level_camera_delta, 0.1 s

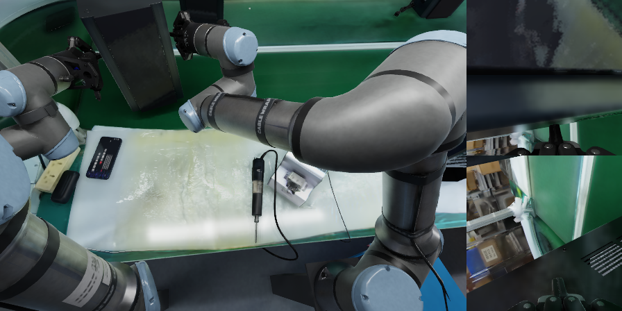R -159 486 654, -65 40 65, 3 86 -51, 1. L -367 502 568, 15 45 88, 2 89 -45, 0. Camera 753, 4 89 45, 100 -5 0

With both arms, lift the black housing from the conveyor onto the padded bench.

R505494473500505501499 L516495491500508500499
